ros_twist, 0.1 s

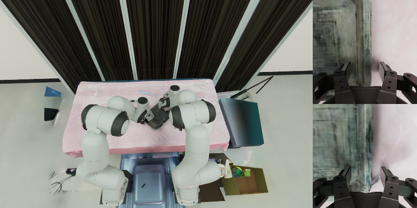R 570 -181 19, 0 0 -100, 70 -71 0, 48. L 462 47 19, 0 0 -100, -69 73 0, 48. Camera -106 -43 1213, 53 0 -85, -1 -100 0

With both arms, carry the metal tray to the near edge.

right_twist: {linear: {x: -0.001, y: -0.002, z: 0.026}, angular: {x: 0.03, y: 0.02, z: 0.00}}
right_gripper: {position: 0.048}
left_twist: {linear: {x: 0.003, y: -0.001, z: 0.000}, angular: {x: 0.00, y: -0.03, z: -0.03}}
left_gripper: {position: 0.048}
